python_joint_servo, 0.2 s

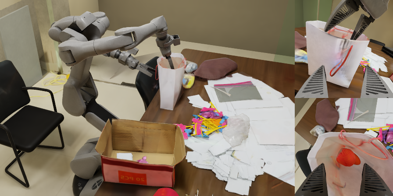R joints 38 9 -99 -70 173 -39 -53, 399 316 277, 11 38 -92, 57 -78 -26, 114. L joints 159 -18 -8 -166 -19 13 -16, 298 266 215, 93 2 -36, 14 -94 30, 119. Camera 902 -1456 1265, -29 77 -56, 94 35 0
right.servo_j([0.656, 0.162, -1.722, -1.218, 3.025, -0.686, -0.926])
right.gripper.move(0.114)
left.servo_j([2.774, -0.313, -0.134, -2.894, -0.337, 0.221, -0.272])
left.gripper.move(0.119)

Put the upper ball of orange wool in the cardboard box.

right.servo_j([0.606, 0.175, -1.714, -1.215, 3.016, -0.646, -0.961])
right.gripper.move(0.118)
